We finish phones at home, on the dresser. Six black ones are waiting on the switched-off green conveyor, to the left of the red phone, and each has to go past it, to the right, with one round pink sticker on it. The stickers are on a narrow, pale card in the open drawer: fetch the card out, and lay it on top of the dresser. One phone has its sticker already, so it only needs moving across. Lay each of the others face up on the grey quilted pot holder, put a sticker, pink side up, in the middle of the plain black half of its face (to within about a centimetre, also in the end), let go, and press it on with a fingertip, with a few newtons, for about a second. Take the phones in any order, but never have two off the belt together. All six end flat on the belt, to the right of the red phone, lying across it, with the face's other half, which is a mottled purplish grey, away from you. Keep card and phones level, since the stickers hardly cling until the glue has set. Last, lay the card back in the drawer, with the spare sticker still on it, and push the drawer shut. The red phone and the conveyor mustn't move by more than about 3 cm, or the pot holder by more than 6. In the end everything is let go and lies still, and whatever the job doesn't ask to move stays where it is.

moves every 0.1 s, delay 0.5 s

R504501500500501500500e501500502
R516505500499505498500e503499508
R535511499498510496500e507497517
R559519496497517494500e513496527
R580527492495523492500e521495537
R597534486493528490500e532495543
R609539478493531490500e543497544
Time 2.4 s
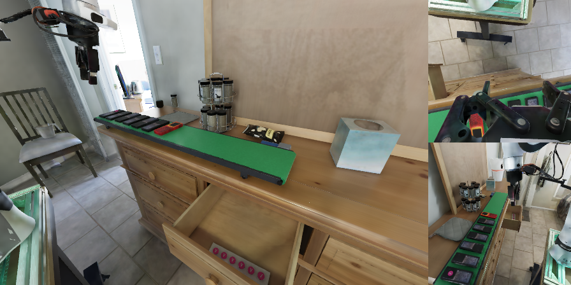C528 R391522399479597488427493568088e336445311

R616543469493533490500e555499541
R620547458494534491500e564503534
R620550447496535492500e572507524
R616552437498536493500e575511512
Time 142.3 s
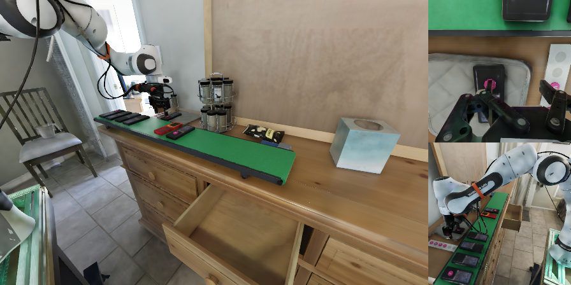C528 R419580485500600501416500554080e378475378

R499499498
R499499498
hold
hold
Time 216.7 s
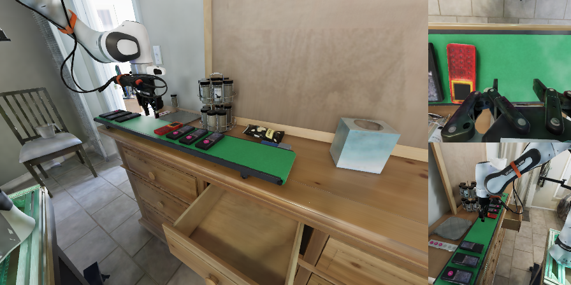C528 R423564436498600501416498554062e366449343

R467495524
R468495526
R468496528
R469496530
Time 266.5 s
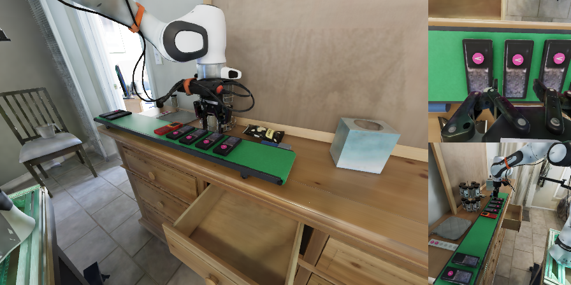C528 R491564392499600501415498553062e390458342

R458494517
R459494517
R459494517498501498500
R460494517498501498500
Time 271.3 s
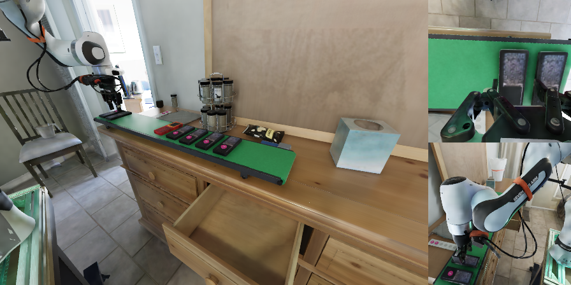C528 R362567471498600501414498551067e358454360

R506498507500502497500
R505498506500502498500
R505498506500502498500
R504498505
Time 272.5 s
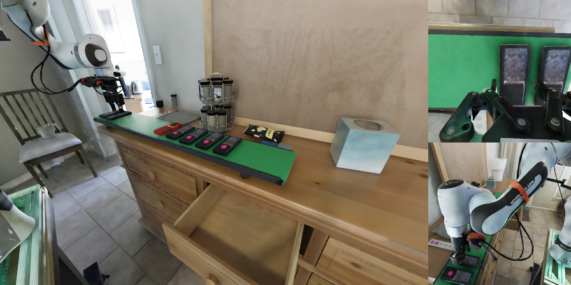C528 R364569473500600501415499552067e359456362

R500499498
hold
hold
R501502499
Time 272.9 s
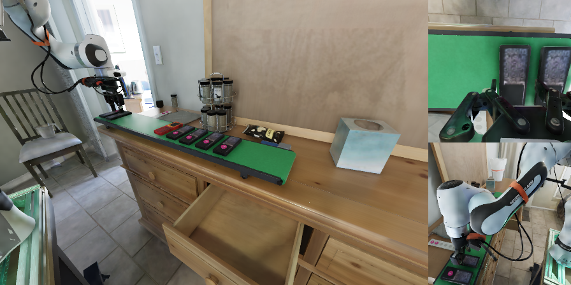C528 R363569473500600500415500552067e359456362

R501505499500501500500
R501507499
R502509499
R502511499
R502512499
R502512500
R502512500
R502510501
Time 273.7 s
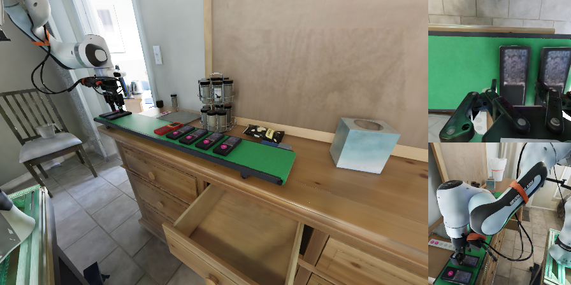C528 R363569473500600500415500553067e359456362

R502508502
R502506502
R502505502
R502505502
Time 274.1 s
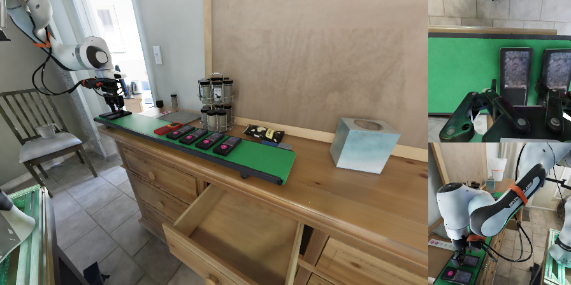C528 R363572472499600498415500553067e360456363

R502505502
R502505501
R502504500
R502502500
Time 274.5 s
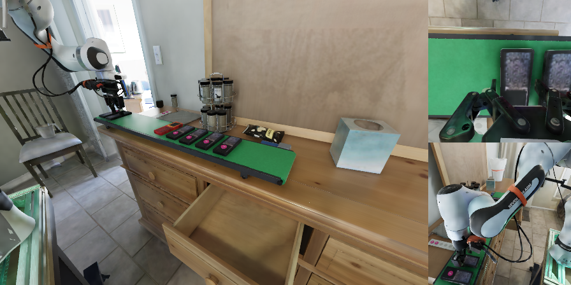C528 R363572472499600498415501553067e360457364

hold
hold
hold
R499499500500500500460
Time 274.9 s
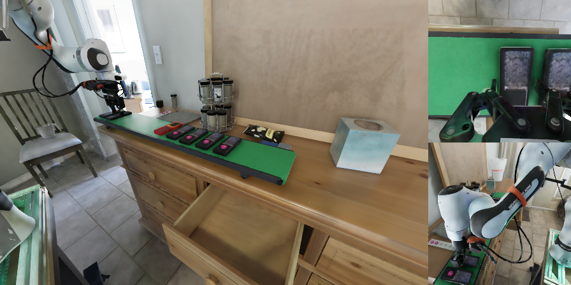C528 R363573473499600500415500553067e360457364

R499499500500500500460
R499499500500500500460
R499499499500500500460
R500499499500500500460
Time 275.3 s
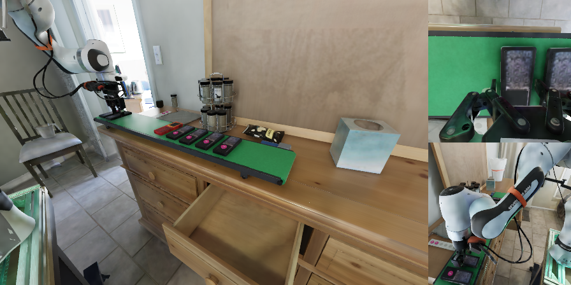C528 R364574473499600500415500553067e360457364

R500499499500500500460
hold
hold
hold
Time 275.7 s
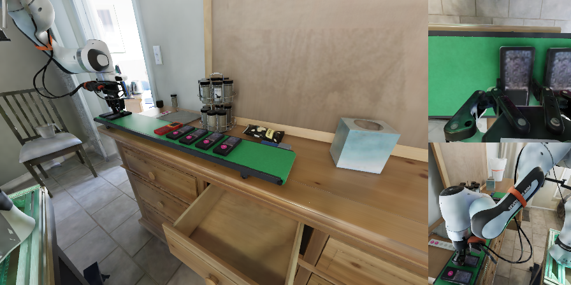C528 R364574473500600500415500553053e360457364

hold
R500490499
R500482499
R506471500500504500490
R512463500499508500490
R524469502498515501490
R533478504498521502490
R539490507498525503490
R541497508498527503490
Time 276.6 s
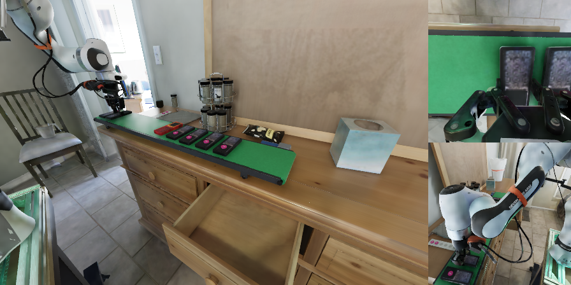C528 R364571473500600501415499553053e360456363

R541501510498528504490
R541503513498528504490
R541503514498529505490
R541503515498529505490
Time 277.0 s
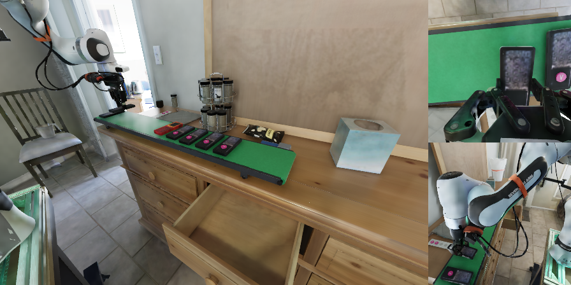C528 R374563474503600502426501567053e360455361

R541503515498529505490
R541503516499528505490
R541504516499528505490
R541504516499528505490
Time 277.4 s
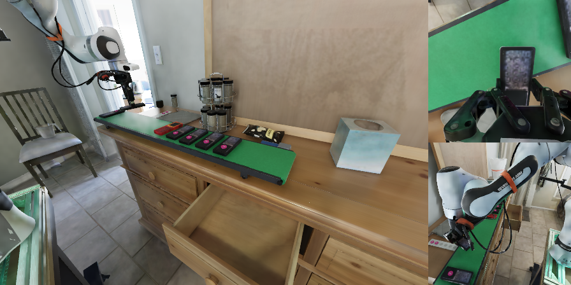C528 R388562475504600502448500586053e362457363

R541504515498528505490
R542504516499528505490
R542505516499528505490
R542505516499529505490
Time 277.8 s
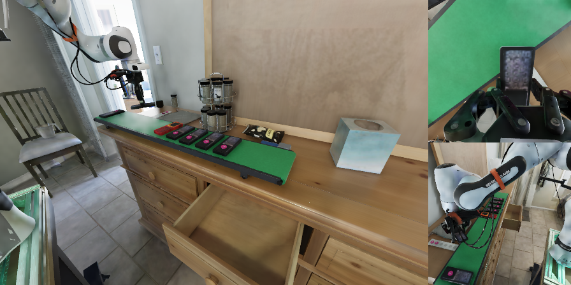C528 R402562478504600502475499597053e366460366

R542506516499529505490
R542506517499528505490
R542509517500528505490
R541512517500527505490
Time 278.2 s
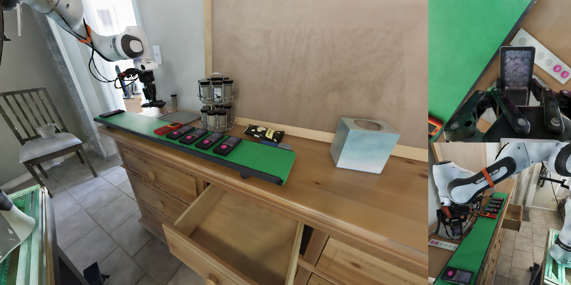C528 R415562481504600501503499600053e370465371

R534522514500523505490
R526528512500519505490
R515527510499513505490
R507527508499508505490
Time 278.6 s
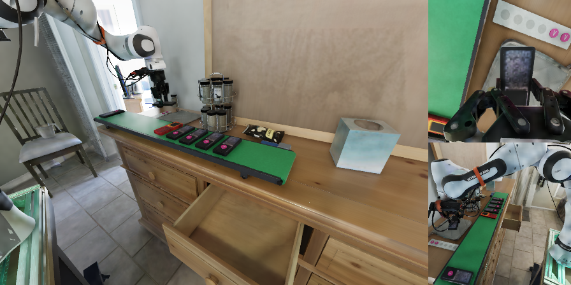C528 R429562483504600501532498595053e374471376

R501524506500504505490
R499522504500503505490
R499520504500502505490
R499516504501502505490
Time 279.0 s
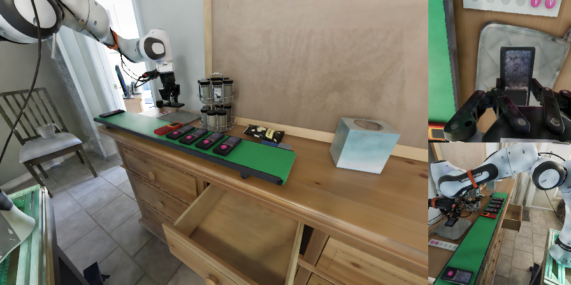C528 R439567485505600500551497586053e378479380

R499515505502501504490
R500515505502501504490
R499516504502501504490
R499517503501501504490
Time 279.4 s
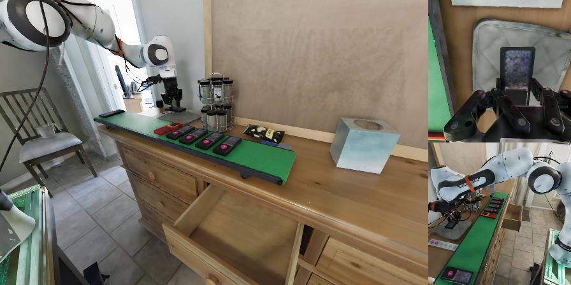C528 R439572485504600499553499585053e380482382

R498517503501501504490
R498514503501501504490
R498512503502501504490
R499509503502501504490
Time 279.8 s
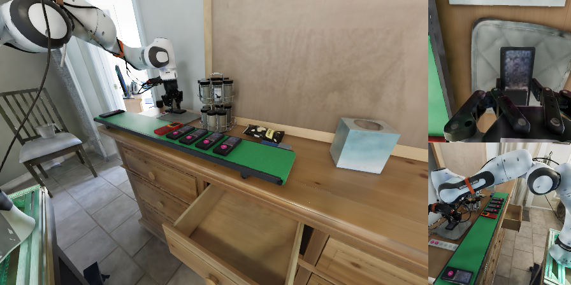C528 R439574486504600499553499585053e380483383

R498509503502501504490
R498509502501501504490
R498509502501501504490
R499508502501501504490
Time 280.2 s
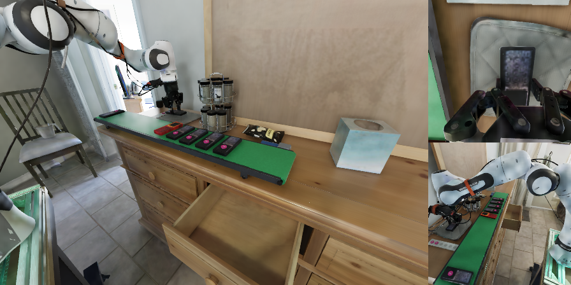C528 R439576486503600499553499585053e380484383

R499505502
R500502503
R499499504
R499498504
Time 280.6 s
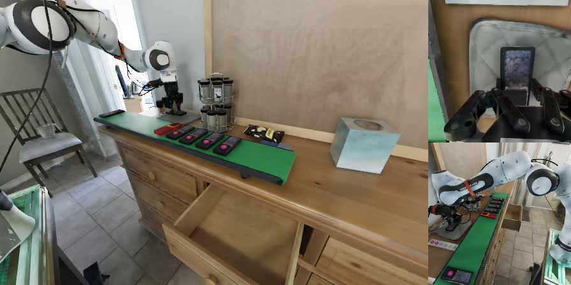C528 R439577486503600499554499584053e380484383

R499498502
hold
hold
R500500498
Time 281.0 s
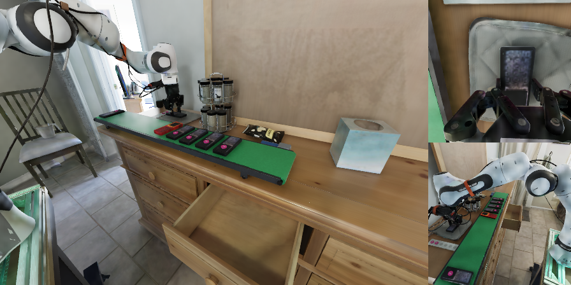C528 R439579486500600500555500583053e381485384

R499500498
R499500498
R499500498
R499500498
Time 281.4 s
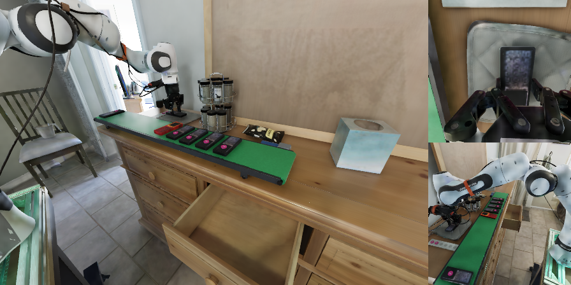C528 R439578487500600501555500584053e381486384

hold
hold
hold
R500502500
R500506500
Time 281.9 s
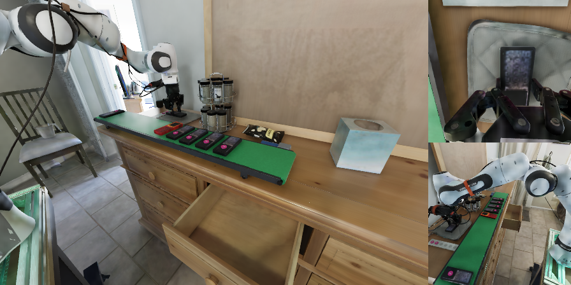C528 R439578486500600500554500584053e382486384

R500509500
R501511501
R501509501
R501506502
R502503503
R502501503
R502501504502500499515
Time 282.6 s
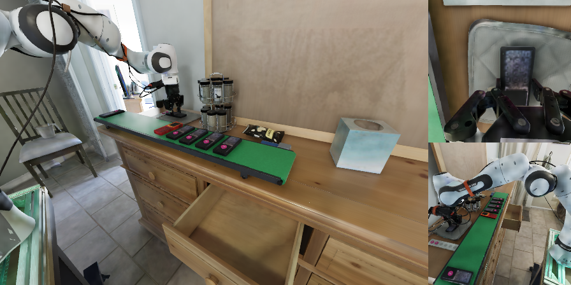C528 R439580486499600499554501584053e382486384

R502501503502500499515
R502501503501500499515
R501502501501500499509
hold
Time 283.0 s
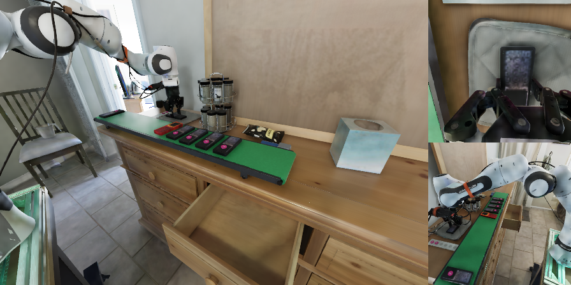C528 R439581486499600499554502584053e382487384

hold
R499501498
R499500498
R499500498
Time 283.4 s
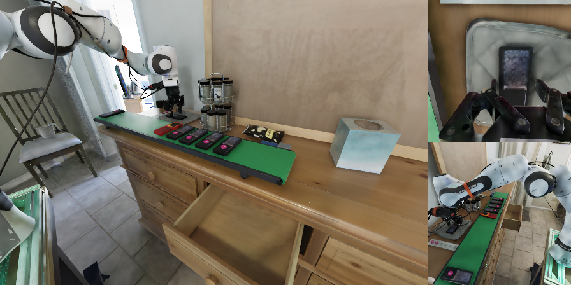C528 R439581487500600500554500584068e382487384

R499500498
R499499498
R499491498
R499482498
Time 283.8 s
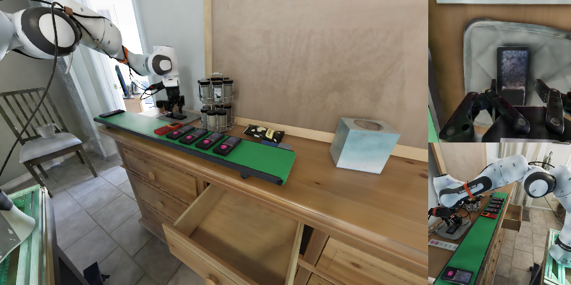C528 R439582487500600500554500584068e382487384

R495473501499494500500
R491467503499489500500
R486473506498482499500
R484481509497478499500
R483490511496475498500
R485495512496474497500
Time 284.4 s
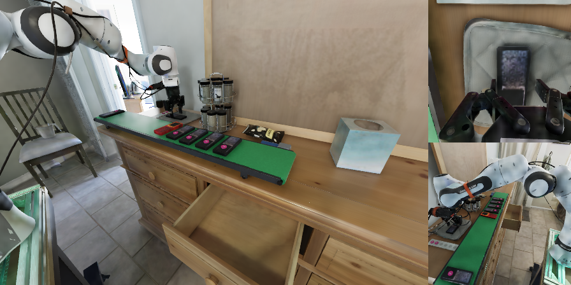C528 R440580487500600501553499585068e381486384

R487497513496473496500
R489498513496473496500
R491499514497473496500
R491500515497473496500
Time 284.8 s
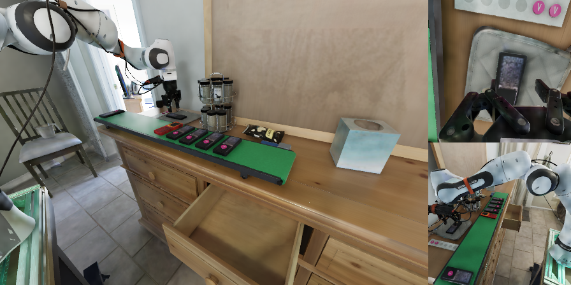C528 R435574491500600503536498593068e380484384

R492500515497473496500
R492500516497473496500
R491500517498473496500
R491499517498474496500
